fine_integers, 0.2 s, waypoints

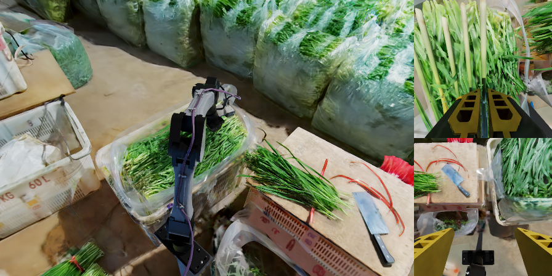R 277 -340 326, 47 -1 -88, 0 -100 0, 93. L 403 511 152, 31 5 -95, -26 -96 -13, 7. Camera -205 -4 929, 51 46 -73, 67 -74 0
27723,-34043,32555,30419,-50,7655,9300,40288,51149,15242,-29821,4223,-4567,688

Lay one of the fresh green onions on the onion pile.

27722,-34042,32558,30419,-49,7656,9300,39843,50770,17087,-29490,4229,-4865,468
